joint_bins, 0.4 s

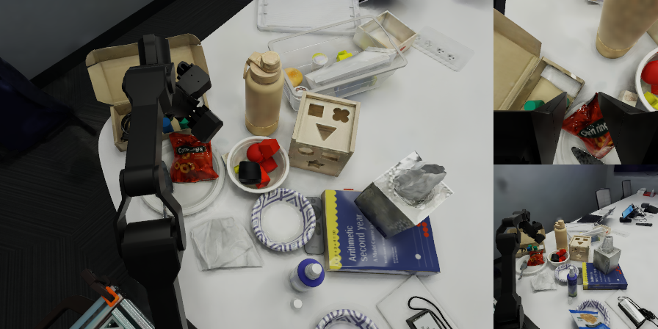R joints 48 137 127 -57 18 49, 406 382 136, 48 8 -87, -5 -99 -12, 39. Camera 156 3 761, 32 29 -90, 66 -75 0

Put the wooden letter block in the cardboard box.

123 126 107 117 135 195 118
